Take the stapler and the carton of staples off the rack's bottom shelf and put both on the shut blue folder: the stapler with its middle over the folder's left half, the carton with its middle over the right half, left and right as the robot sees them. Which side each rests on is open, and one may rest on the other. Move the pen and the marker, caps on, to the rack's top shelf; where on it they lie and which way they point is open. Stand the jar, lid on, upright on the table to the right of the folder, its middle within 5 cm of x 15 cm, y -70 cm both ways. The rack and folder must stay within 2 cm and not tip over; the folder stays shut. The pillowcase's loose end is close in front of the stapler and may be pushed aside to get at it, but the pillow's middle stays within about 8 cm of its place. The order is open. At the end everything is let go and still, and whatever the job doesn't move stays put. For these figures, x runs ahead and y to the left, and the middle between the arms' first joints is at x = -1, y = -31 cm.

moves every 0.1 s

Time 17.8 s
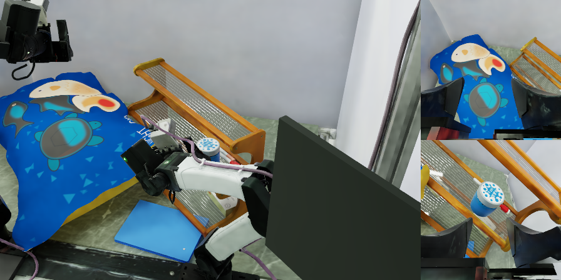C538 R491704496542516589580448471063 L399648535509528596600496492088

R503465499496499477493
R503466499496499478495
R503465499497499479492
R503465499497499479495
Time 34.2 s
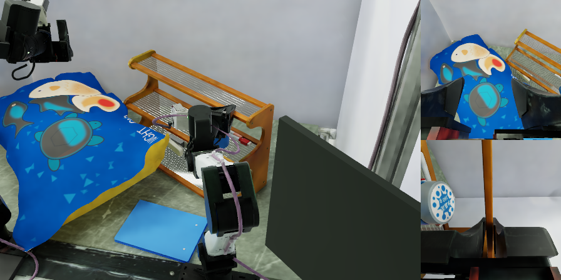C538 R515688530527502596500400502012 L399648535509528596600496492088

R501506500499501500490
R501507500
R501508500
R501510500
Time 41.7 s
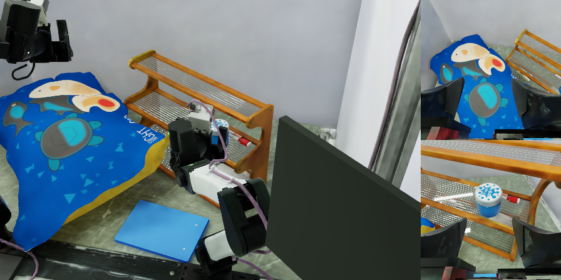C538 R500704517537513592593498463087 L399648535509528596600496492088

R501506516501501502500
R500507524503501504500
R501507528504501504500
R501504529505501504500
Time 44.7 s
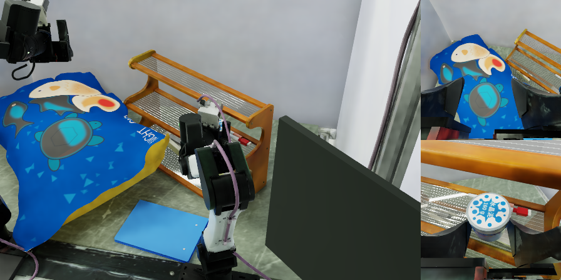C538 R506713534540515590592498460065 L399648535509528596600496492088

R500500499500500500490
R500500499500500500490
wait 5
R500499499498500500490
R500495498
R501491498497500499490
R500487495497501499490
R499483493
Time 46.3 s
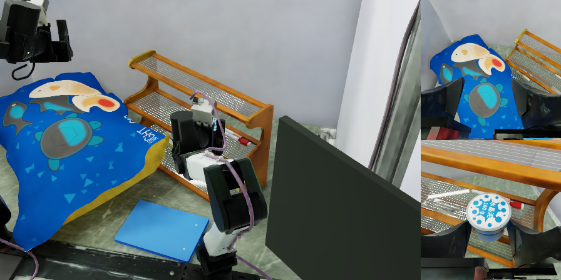C538 R501706525540517590592497460065 L399648535509528596600496492088

R494501453499510500490
R504511450496512499490
R512519448495514499490
R518521449494515498490
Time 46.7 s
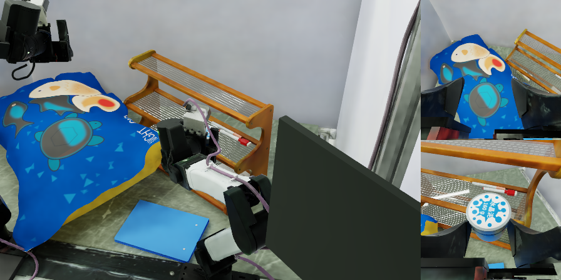C538 R498704512543517589590499456065 L399648535509528596600496492088

R525524450495517498490
R530526452494517498490
R535527452495518497490
R531522463496515496490
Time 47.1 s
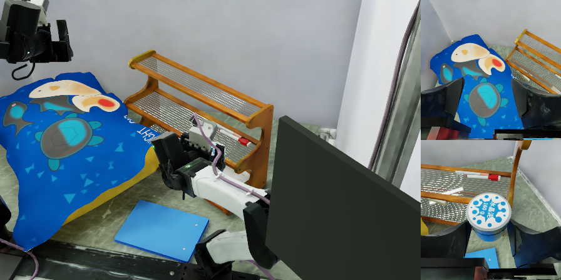C538 R503709499551522583585501448065 L399648535509528596600496492088

R531522469498518497490
R533522474500521499490
R537526480502525499490
R539526487503527499490
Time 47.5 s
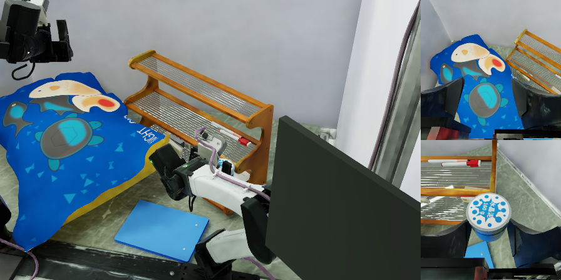C538 R509718493562528573576502435065 L399648535509528596600496492088

R542524488505529498490
R545525485506528495490
R538521483504522493490
R539521479503521491490
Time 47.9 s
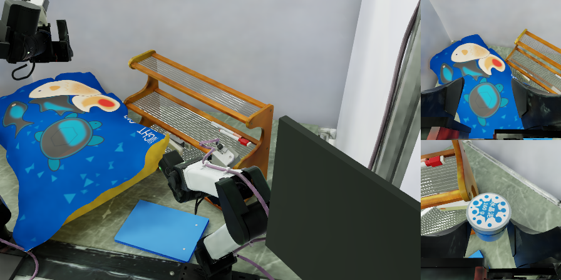C538 R519727491577530556557505418065 L399648535509528596600496492088

R538518477504520490490
R536516478503518489490
R537518473501518488490
R537518470501517488490
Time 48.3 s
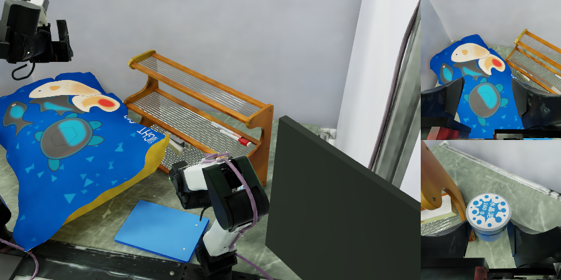C538 R527735486586530541541507409065 L399648535509528596600496492088

R533512473502515487490
R532514473501514487490
R529512477502512487490
R525508481502509488490
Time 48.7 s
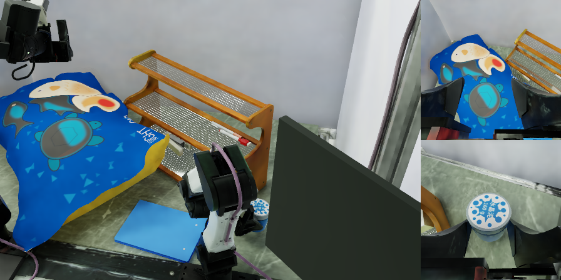C538 R535743480592528526525507404065 L399648535509528596600496492088

R521507484500506488490
R516506489499503488490
R514502491498501488490
R512502490497500488490
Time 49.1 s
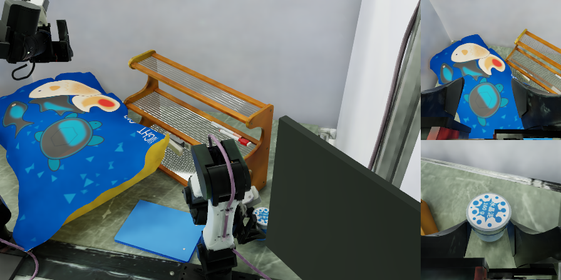C538 R537748478594527522520510402065 L399648535509528596600496492088

R510500492497499489490
R509499492495499488490
R510499490494499488490
R510499490494499488490
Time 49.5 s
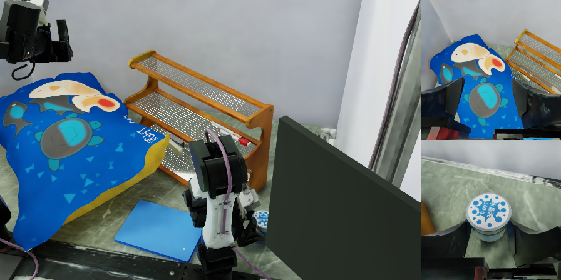C538 R538750478594526522520509402065 L399648535509528596600496492088

R509498491496498489490
R509500487493499490490
R509502484490499491490
R508502483489499492490
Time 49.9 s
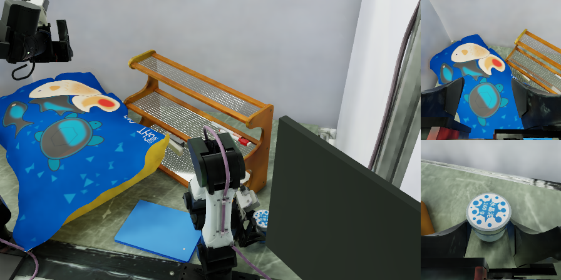C538 R538750479595522523521509403065 L399648535509528596600496492088

R507502483489499494490
R507502483490500495490
R507502483490500495490
R506501483491500495490
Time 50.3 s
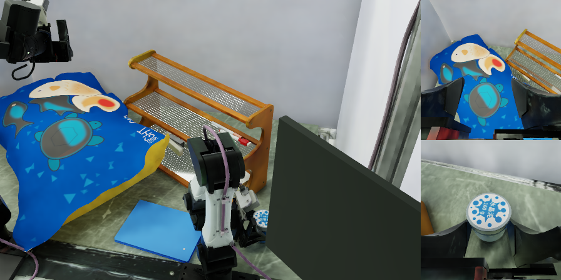C538 R538750478595521523522508403065 L399648535509528596600496492088

R506501483491500495490
R506501484491500496490
R505501487493500497490
R503500492495500498490
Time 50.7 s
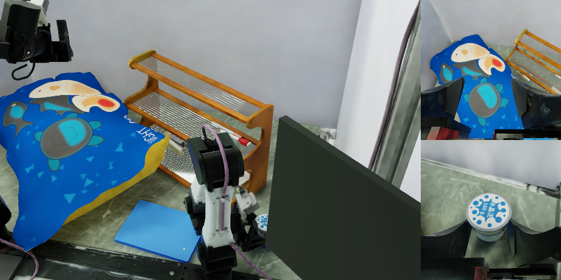C538 R540751475596519522522501402065 L399648535509528596600496492088

R501499497
hold
hold
R499499503
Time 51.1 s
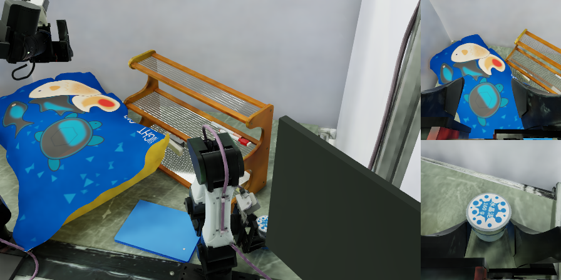C538 R540751474596519521522499402065 L399648535509528596600496492088

R499499503
R499499503
R499499503
R499499504
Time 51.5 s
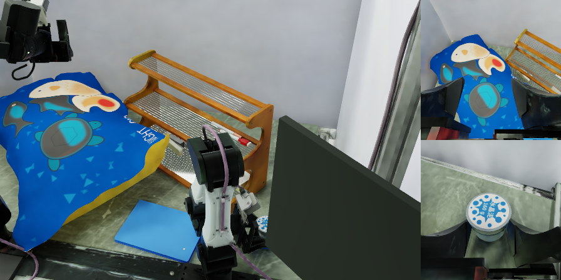C538 R540751473596519521522498402065 L399648535509528596600496492088

R499499504
R499499504
R499499504
R500499503
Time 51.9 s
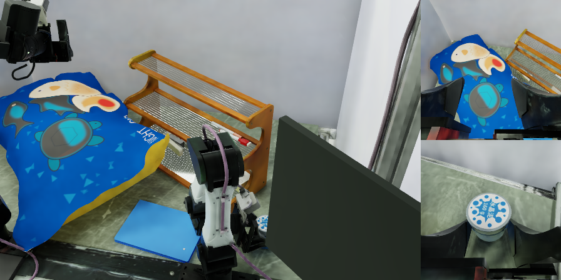C538 R540751474596519521522498402065 L399648535509528596600496492088

hold
hold
hold
R500500500501500500524
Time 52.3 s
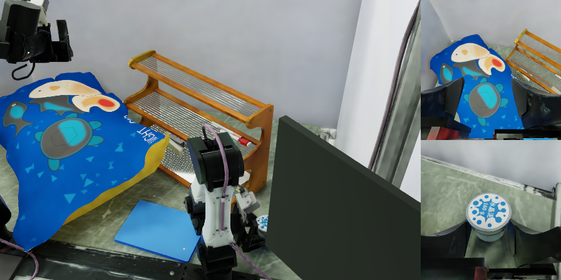C538 R540751474596519521522498402066 L399648535509528596600496492088

R500500499501501500524
R500499498499501500520
R501498496497501500500
R501488493495500499500
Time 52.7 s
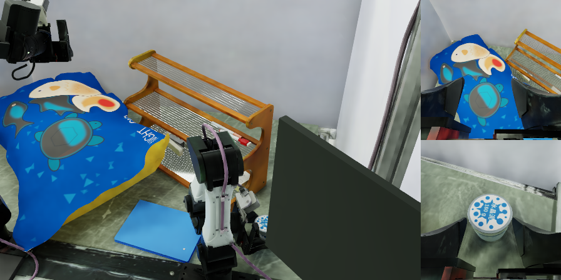C538 R540751474596519521522498402087 L399648535509528596600496492088

R502479490493500499500
R502464490493500499500
R503455489492500498500
R499456489489499501500
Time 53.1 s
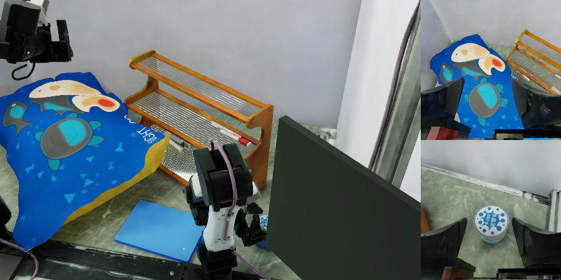C538 R540740475596520522522502402087 L399648535509528596600496492088

R496462489485498503500
R485477494482494508500
R475490499479491513500
R465502503478487517500
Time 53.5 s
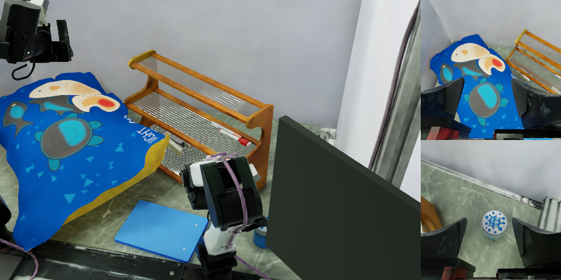C538 R535731477593527525528495404087 L399648535509528596600496492088

R461507505478486520500
R458509505479484520500
R456510505480483520500
R453511506481481519500
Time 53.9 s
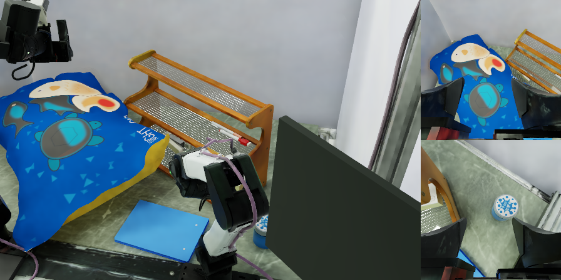C538 R524732481582547534544488411087 L399648535509528596600496492088

R452512506482480519500
R450513506484479518500
R447514507486478518500
R445515506487476518500
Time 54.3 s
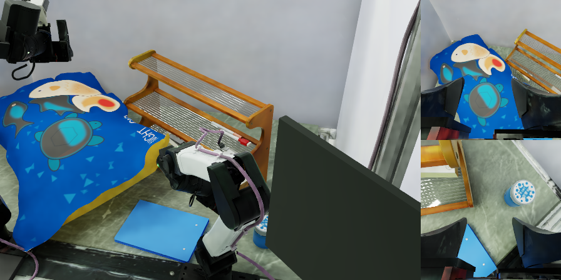C538 R510734484566562542562485423087 L399648535509528596600496492088

R445515505488476517500
R444515504488475517500
R443515503488474516500
R442515502489474516500
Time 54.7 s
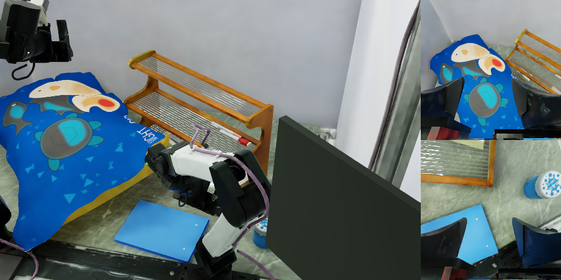C538 R497737484548574547580486441087 L399648535509528596600496492088

R442514500489473516500
R442514497490473515500
R442513496491472515500
R443513495492472515500
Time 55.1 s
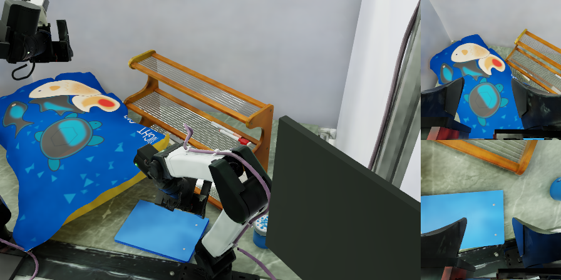C538 R483741483528582549593491464087 L399648535509528596600496492088

R446514494493474514500
R458512495494480511500
R466517495494484509500
R474520495494488508500
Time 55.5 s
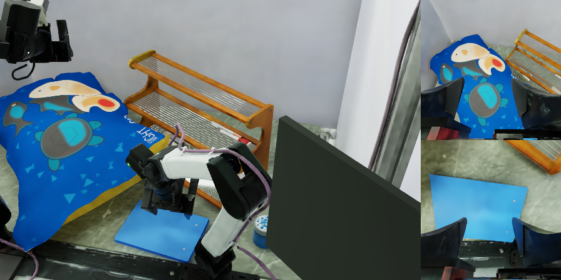C538 R473743483512586550598497480087 L399648535509528596600496492088

R480519495495491507500
R486522494495494505500
R489521494496496504500
R491521495496497504500
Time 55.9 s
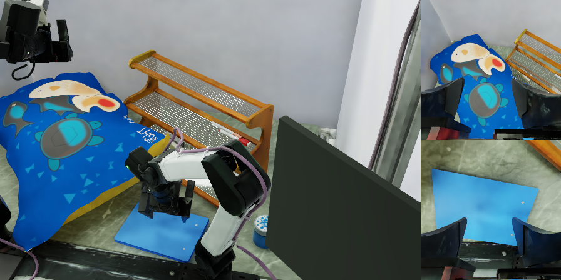C538 R471747483508587548599499484087 L399648535509528596600496492088

R493520494496498503500
R495517494497498503500
R497515493496499502500
R500515492496499501500
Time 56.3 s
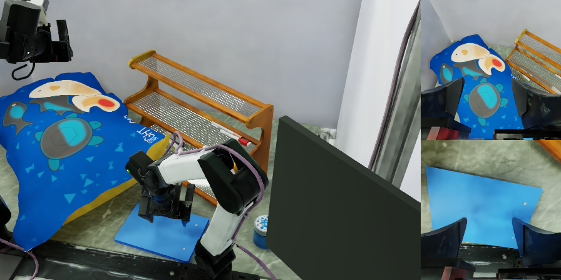C538 R471750483509588547599499485087 L399648535509528596600496492088

R500514492496500501500
R499513492496499501500
R499511493496499501500
R498509494497499502500
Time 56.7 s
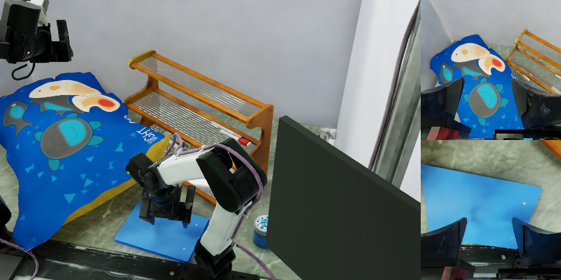C538 R471751482510588546599497485087 L399648535509528596600496492088

R497509494497499502500
R497509494497499502500
R497509494497499502500
R498508494497499502500
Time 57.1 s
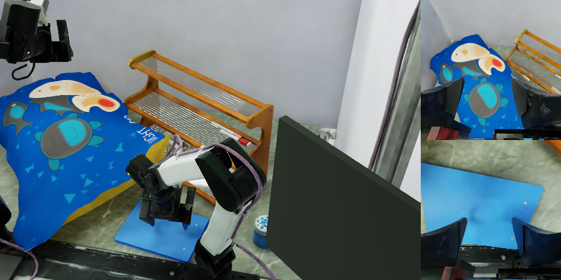C538 R471752481509589545599497485087 L399648535509528596600496492088

R497505496
R497502498
R498500500
hold
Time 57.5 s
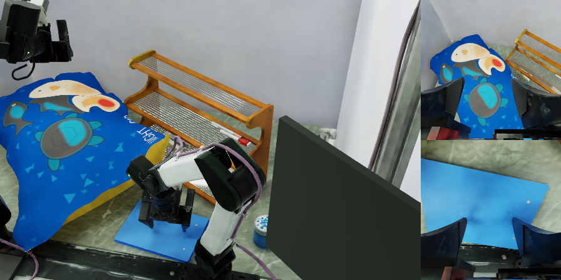C538 R471753480507590544599499486087 L399648535509528596600496492088

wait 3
R500500500
R500503502501501500500
R499506504
R498509505503500501500
R499511506
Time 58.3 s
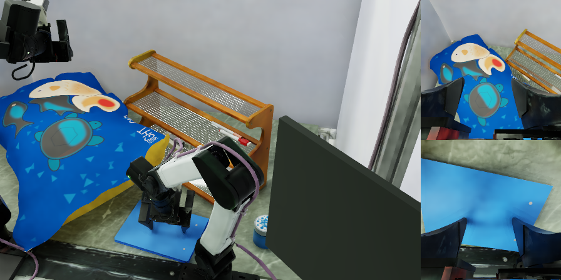C538 R470755481507590544599499486087 L399648535509528596600496492088

R500510506
R501509505
R501508502501501500500
R502508501
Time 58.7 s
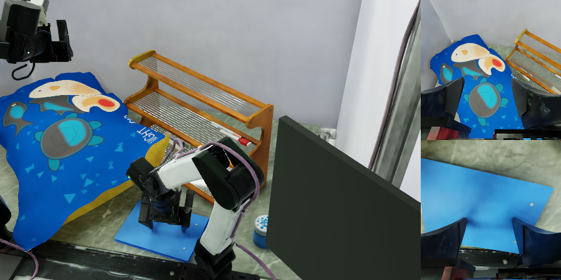C538 R470755482506589546599500487087 L399648535509528596600496492088

R502506499
R502505499
R502505499
R504504499500500500500
R506504500500498499500
R508503501499497500500
R510503502499496500500
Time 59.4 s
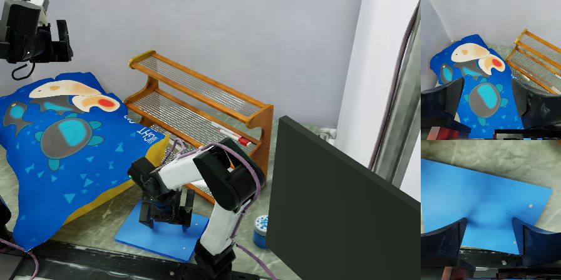C538 R471755482506588546599500488087 L399648535509528596600496492088

R513504502498495500500
R513504501498495500500
R514505501498494499500
R514505501498495499500
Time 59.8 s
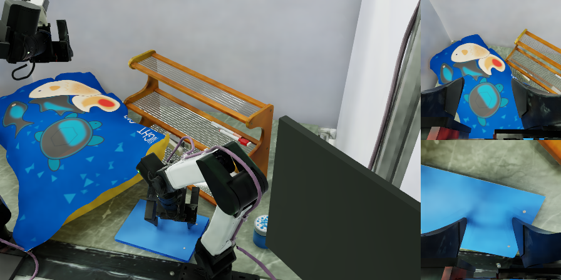C538 R474755484503588547600501491087 L399648535509528596600496492088

R514505501498494499500
R514505501498495499500
R514505500498494499500
R514506500498494499500
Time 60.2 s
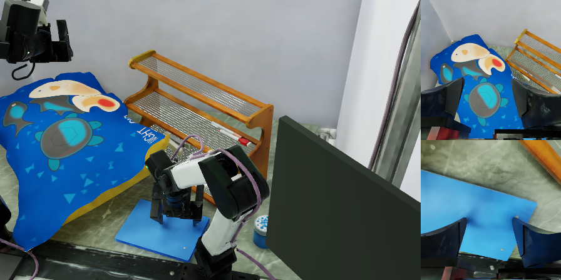C538 R477755486501588547600501494087 L399648535509528596600496492088

R514506500498494499500
R514507500497494498500
R514508500497494498500
R514509500497495499500
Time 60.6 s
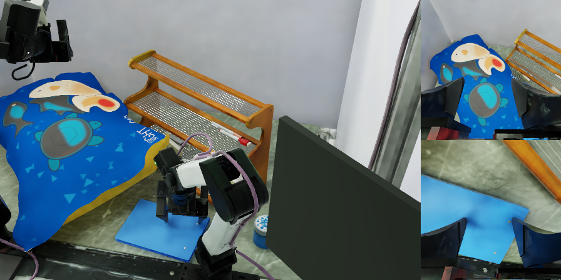C538 R481755489500588548600501498087 L399648535509528596600496492088

R511509498497496499500
R510507495497496499500
R509508494496496499500
R509508493496496499500
